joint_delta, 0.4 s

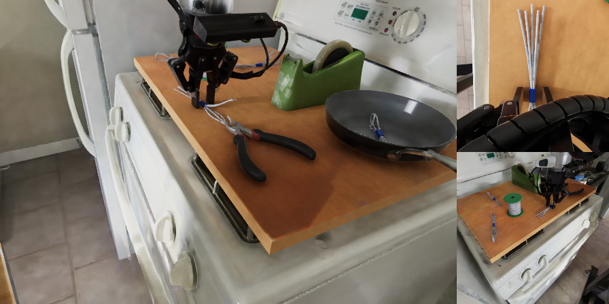R joints 11 -2 -3 -130 4 130 -78, 509 91 77, 0 7 -100, 99 -12 0, 30. Camera 175 -368 336, 55 62 -56, 77 -64 5

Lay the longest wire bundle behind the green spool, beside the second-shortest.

R500496500496500500502470
